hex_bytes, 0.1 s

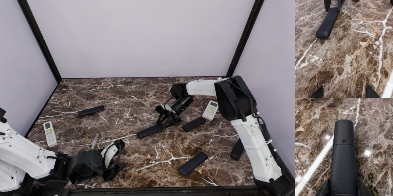R 63 640 498, -70 59 -41, -47 6 88, 37. L -109 621 314, 64 54 55, 62 7 -78, 57. Camera 663, 0 68 74, 100 1 0

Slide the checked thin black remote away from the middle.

7C28817E778180485CFFF7C78087FF7FD7E181C64A
